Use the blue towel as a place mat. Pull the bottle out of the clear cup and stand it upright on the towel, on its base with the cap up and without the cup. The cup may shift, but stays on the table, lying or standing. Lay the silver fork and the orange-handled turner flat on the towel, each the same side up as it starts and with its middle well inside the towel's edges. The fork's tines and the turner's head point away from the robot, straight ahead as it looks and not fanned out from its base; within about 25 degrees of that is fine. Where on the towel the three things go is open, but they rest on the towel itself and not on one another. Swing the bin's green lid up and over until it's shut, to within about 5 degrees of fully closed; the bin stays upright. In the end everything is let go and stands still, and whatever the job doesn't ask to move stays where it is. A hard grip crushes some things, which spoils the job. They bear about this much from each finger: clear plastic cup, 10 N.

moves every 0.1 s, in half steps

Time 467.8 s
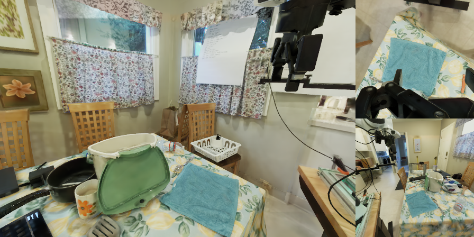C515 R565502341513597520477523405084e676424314

R493508507497498503470
R486516512496496507470
R472536528492492515473
R460554542487488521483
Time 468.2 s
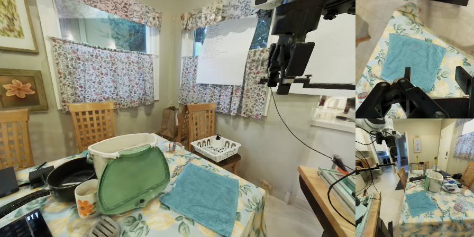C515 R562504344508598519477521405057e676424315

R465554539488488519492
R464560540484486521500
R460562539484484524500
R454566542482482526500
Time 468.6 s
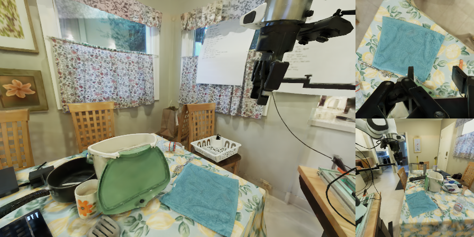C515 R556513351497599514482513403053e674423317

R468552530487486521500
R466552532486486522500
R461554532484486524500
R452562538483484528500
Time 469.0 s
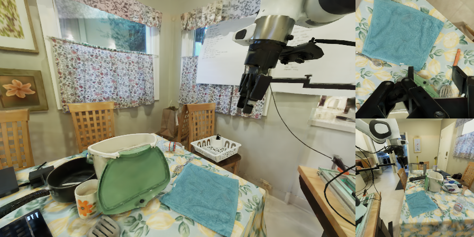C515 R550520357485599507487505401053e671422320

R465550530487486521500
R463554532487486521500
R456554534486484522500
R450560538483482528500
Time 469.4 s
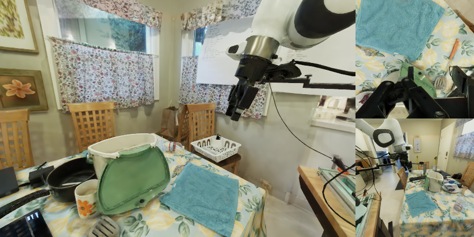C515 R544528362474597499493497400053e665421325

R462550533488486522500
R461554538488488522500
R455556538490486523500
R447560544487484526500
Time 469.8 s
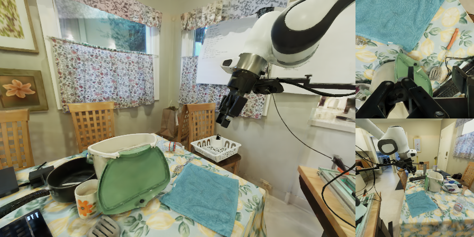C515 R539536367463592490500489401053e657421331

R458548538493488520500
R453550546493486520500
R445552550491486525500
R436556556489484528500
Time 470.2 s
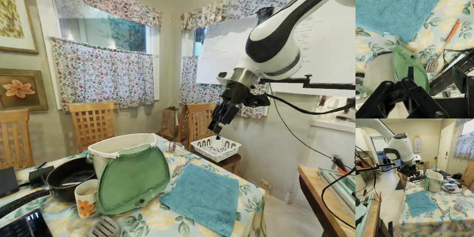C515 R534543373454587482507484402053e646423335

R449548548493486520500
R446550548493486520500
R440552546490484523500
R433556550487482529500
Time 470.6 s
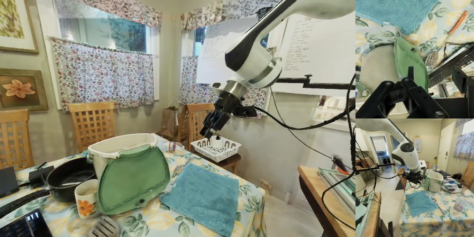C515 R528551378446581475515480403053e633426338

R449546548491486522500
R448550555493486523500
R443552554490486526500
R435556557486484530500
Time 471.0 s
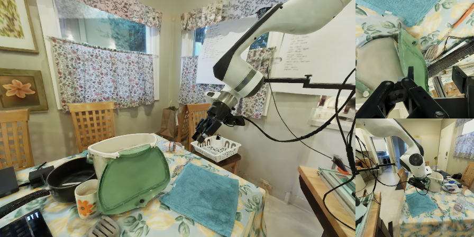C515 R522558384440573467523476406053e621432343

R447548550490488523500
R446556548491488525500
R441556541490486526500
R440554534489486528500
